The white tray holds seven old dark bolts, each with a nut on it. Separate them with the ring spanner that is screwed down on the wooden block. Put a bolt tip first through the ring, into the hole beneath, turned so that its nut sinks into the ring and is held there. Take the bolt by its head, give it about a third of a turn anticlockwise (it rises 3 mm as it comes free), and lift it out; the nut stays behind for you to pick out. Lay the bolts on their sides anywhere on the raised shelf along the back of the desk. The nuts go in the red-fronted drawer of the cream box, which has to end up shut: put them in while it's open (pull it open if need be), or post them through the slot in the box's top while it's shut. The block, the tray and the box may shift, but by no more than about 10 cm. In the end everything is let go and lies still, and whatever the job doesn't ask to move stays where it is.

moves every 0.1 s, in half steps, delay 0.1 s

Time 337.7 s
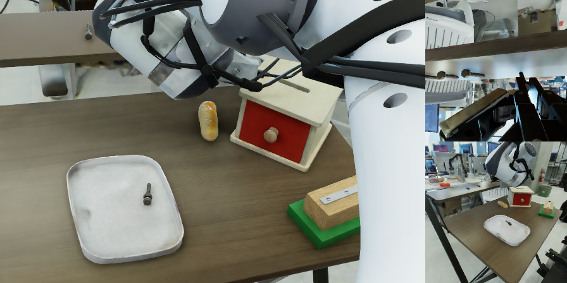C539 R519636502501553585400500500012e533552362

R495506498
R495506496
R495506496
R497506495
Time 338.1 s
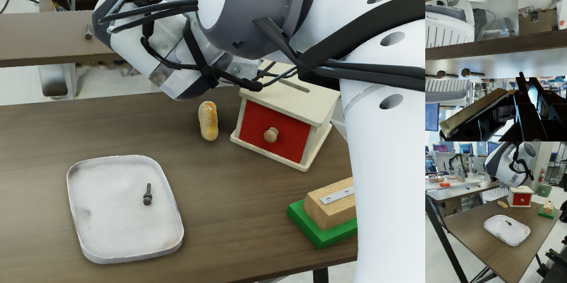C539 R519636502501552585400501500012e532553362

R497506495
R497506495
R497506495
R499506494
R499506494498500501514
R499506494498500501511
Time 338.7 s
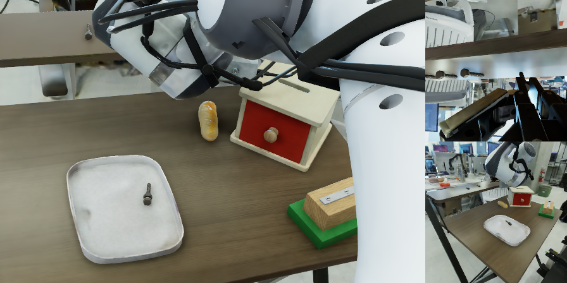C539 R519636503500553585400501500012e532553362

R499506494498500501511
R504492500
R504468500
R505450497
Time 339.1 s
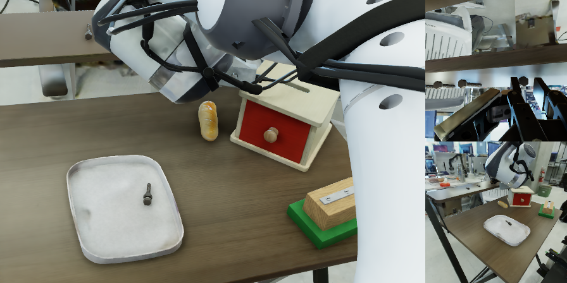C539 R518639501499555583400500499024e532552362

R513432483502502499500
R521420468496502500500
R540428445487500498500
R556442429480498497500
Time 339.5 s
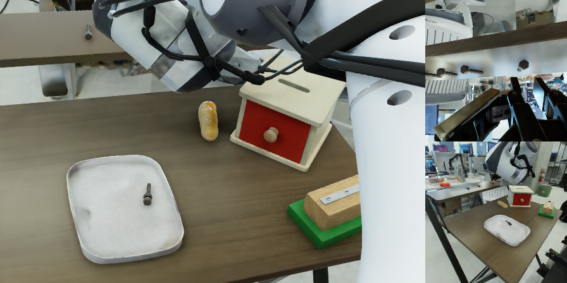C539 R519633501499555584400499500024e533547360

R564456422477498497500
R574470415475498496500
R575478409473496497500
R574482408470496496500
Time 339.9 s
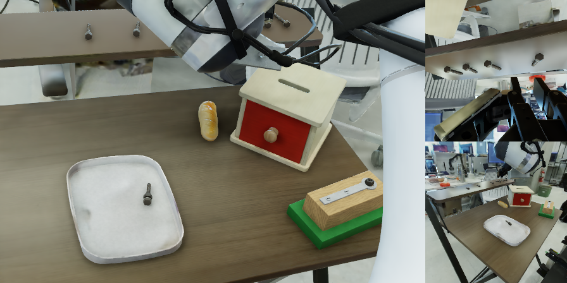C539 R528628491500564577400499501024e536533354

R554482426477496497500
R554482428477496497500
R548484427477494497500
R554488421475494496500e504436445
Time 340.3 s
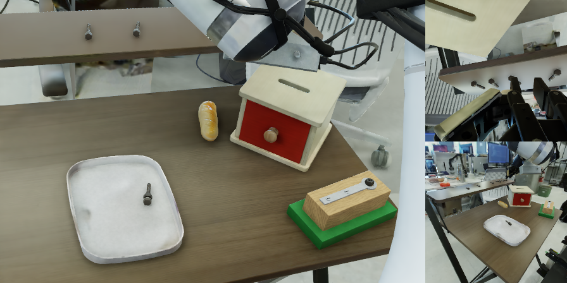C539 R537628483500573569400499501024e537525349

R539486439482496496500
R543486437480496497500
R544490436477496499500
R552492429474496499500
